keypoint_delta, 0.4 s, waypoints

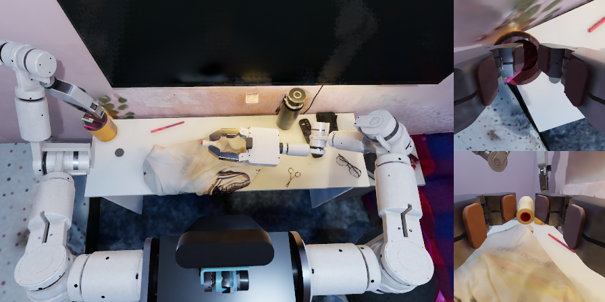R -64 1005 417, -99 -9 5, 5 -1 100, 26. L -542 1003 551, 4 99 15, 93 2 -38, 31. Camera 1181, 0 93 36, 100 0 0

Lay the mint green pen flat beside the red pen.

R498498497500502504499502495 L397526503561479494545508477
